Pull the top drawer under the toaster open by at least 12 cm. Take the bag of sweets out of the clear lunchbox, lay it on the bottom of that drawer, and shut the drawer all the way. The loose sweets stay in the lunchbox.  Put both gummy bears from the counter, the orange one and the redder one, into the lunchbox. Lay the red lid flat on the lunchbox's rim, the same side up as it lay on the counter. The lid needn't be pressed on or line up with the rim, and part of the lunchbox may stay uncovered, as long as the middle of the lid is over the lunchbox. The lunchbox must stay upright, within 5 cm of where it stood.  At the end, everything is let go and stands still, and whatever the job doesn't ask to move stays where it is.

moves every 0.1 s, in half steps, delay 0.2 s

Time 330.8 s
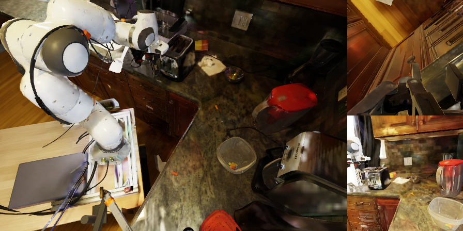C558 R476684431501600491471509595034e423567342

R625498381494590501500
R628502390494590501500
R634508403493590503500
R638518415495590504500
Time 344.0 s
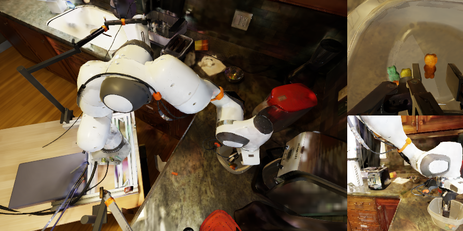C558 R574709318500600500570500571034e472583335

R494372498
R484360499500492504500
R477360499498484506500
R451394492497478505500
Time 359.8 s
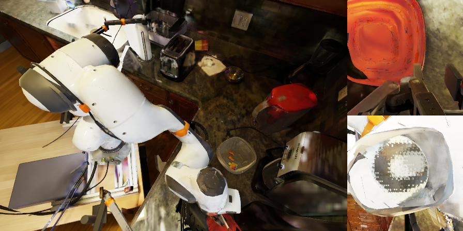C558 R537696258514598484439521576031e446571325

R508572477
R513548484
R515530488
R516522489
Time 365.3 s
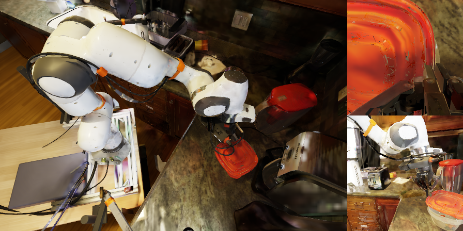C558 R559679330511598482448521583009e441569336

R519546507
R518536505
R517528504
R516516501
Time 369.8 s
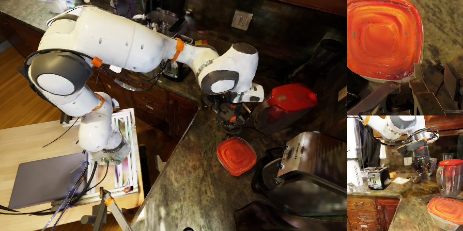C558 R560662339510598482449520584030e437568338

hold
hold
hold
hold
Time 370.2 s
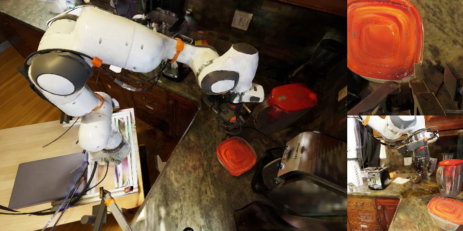C558 R560662338510598482449520584030e437568338

hold
hold
hold
hold
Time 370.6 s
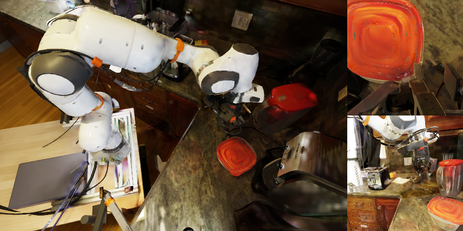C558 R560663338510598482449520584030e437568338

done
